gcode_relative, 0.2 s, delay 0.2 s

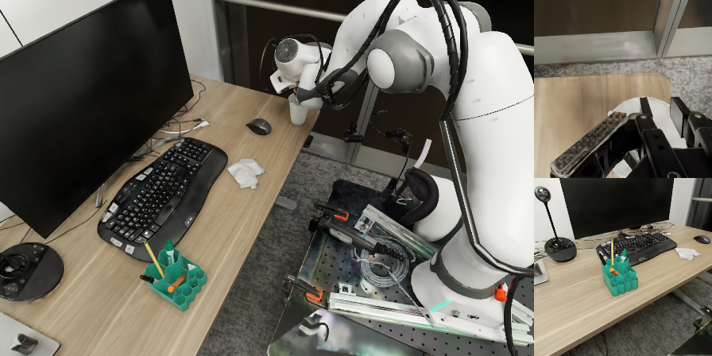R 587 -524 138, 2 -65 -76, -100 -3 0, 26. Camera 257 453 831, 29 -57 -77, -89 -45 0

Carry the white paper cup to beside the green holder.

G91 G1 X2.1 Y20.4 Z13.5 A-2.7 B-0.2 C-0.4 S65.4
